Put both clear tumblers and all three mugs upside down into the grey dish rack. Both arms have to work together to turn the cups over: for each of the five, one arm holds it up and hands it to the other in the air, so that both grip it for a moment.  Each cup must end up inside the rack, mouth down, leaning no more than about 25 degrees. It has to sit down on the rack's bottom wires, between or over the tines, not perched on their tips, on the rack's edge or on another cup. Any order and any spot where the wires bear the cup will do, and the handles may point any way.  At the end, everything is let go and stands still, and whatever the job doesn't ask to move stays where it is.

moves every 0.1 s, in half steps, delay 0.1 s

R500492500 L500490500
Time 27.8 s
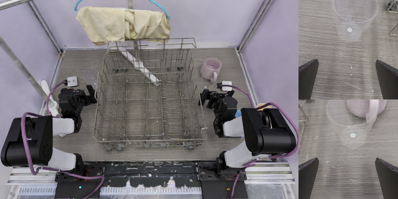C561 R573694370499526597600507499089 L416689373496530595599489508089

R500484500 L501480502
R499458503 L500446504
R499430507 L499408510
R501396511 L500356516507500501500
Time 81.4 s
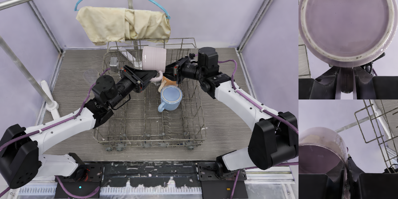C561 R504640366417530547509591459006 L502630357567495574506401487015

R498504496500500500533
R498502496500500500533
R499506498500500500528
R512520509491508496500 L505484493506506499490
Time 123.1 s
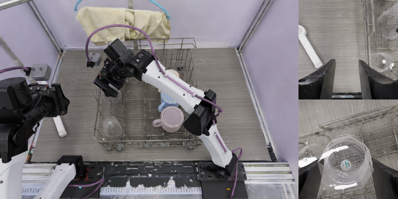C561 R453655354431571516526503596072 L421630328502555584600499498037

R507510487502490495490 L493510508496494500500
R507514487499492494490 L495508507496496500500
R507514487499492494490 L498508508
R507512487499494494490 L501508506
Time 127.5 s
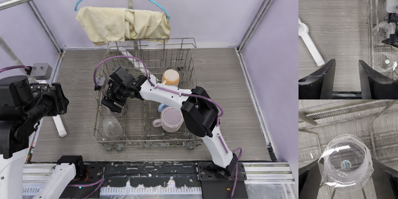C561 R451688353431572513519501598078 L419631329499557582600501500037

hold
hold
hold
hold
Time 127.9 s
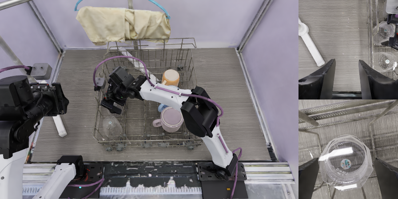C561 R451688353431571512518500598086 L419631329499557582600501500037

R502488499
R500476500
R504440498499502503500
R507404496501502506500
R519354489503502519500
R532320483506502531500
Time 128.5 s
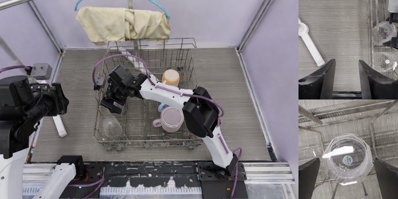C561 R452683352431572512517500598086 L419631329499557582600501500037

R545318473505502538500
R557342467502502542500
R547402477498502533500
R532448492495504523500
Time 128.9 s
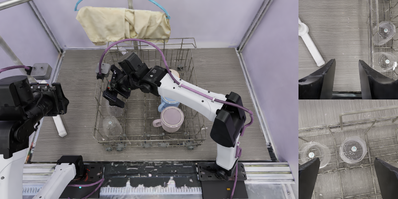C561 R456656346420558515515496599086 L419631329499557582600501500037

R509488504493504513500
R499514507490504503500
R499520510491504500500
R498514513493504499500
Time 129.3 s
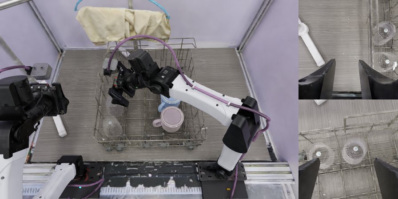C561 R460647344414549515515497599086 L419631329499557582600501500037

R498516513493504499500
R498514513493504499500
R498514513493504499500
R497516511495504498500
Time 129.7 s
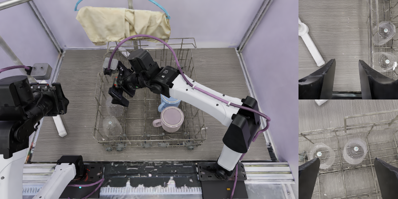C561 R461647344414549515516498599086 L419631329499557582600501500037

R496514509
R496512505
R497506504
hold
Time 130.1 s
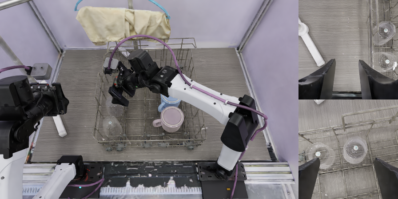C561 R460649345415550515517501598086 L419631329499557582600501500037

R498492501
R500492500
R498492501
R500494500
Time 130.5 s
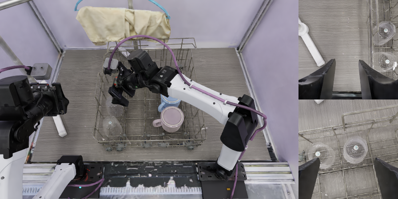C561 R460650345415550514517501598086 L419631329499557582600501500037

R500494500
R500494500
R500494500
R500494500
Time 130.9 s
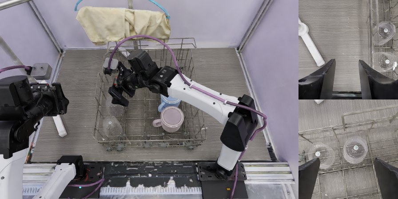C561 R460650345415550514517501598086 L419631329499557582600501500037

R500494500
R500494500
R500496500
hold
